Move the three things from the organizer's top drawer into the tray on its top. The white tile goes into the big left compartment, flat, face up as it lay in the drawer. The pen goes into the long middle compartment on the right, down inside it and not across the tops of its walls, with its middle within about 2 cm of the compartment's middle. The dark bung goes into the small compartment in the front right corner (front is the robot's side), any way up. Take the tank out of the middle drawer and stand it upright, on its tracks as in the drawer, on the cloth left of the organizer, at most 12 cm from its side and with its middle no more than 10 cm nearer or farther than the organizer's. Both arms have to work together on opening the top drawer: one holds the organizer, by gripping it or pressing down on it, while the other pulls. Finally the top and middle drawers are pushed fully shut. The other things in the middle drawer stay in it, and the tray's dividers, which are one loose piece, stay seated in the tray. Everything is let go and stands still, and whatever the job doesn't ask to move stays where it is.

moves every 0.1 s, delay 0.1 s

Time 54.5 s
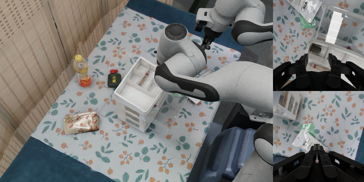C560 R569765455483599504524500597002e690682412 L524765420493598518478516404050e593667316

L514504451501508526500
L513506449501508527509
L512505449501508527505
L511506452501507527507e564519465
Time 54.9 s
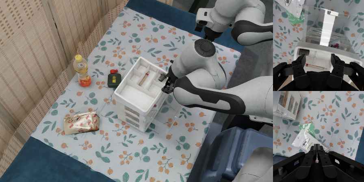C560 R569765455483599504524500597002e690682412 L527767409470593520467510406060e610668308

L509507454502506527500e563523471
L505514464503504525500
L502518473504502521500
L499520481504501517500
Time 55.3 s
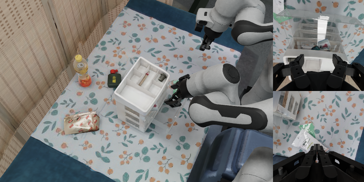C560 R569765455483599504524500597002e690682412 L530771398449582525459502409066e625672302

L498512489503500511500
L496509495502500507500
L496505500503500506500
L497505503503500505500
